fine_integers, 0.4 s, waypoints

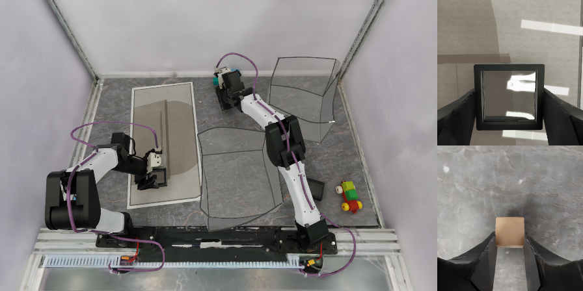R 561 -20 41, 64 31 -71, 44 -90 1, 29. L 215 226 31, 9 -70 -71, -99 -15 2, 68. Camera -167 -24 966, 49 2 -87, 3 -100 -1
56071,-1969,4075,-26842,-6261,-11140,2935,21526,22590,3073,19081,-16308,7639,6849

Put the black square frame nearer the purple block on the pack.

55277,-1552,2994,-26877,-6514,-10832,0,21540,22581,3083,19079,-16321,7636,2749
